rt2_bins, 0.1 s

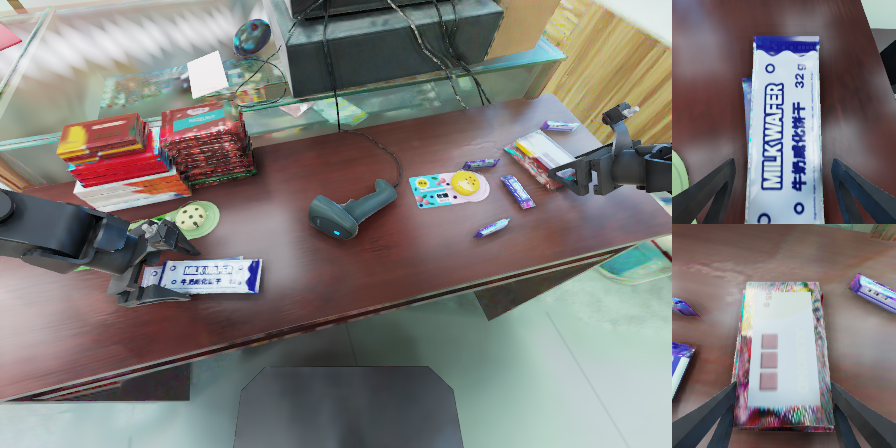R 610 -427 31, 63 32 -71, 45 -89 0, 67. L 395 271 24, 1 -58 -82, -100 -2 0, 74. Base. Camera 218 28 483, 51 0 -86, 0 -100 0

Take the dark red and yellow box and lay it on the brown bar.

0 128 127 128 128 128 127 40 128 129 127 129 128 128 82 128 128 128
